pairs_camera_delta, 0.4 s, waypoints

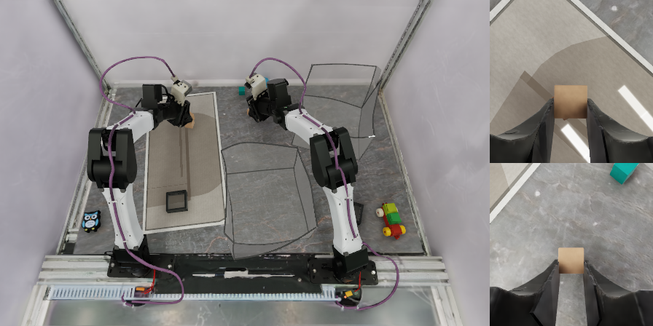R 29 -196 1134, -57 -27 77, 72 -61 32, 24. L -216 -175 1135, 53 -24 81, 77 55 -34, 29. Camera 966, -1 -49 -87

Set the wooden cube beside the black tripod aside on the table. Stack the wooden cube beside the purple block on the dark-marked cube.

R: position x=-3 y=+22 z=+27 rotation rx=-1.8 ry=-0.4 rz=-1.6 grip=-24 | L: position x=+0 y=+0 z=+0 grip=-29
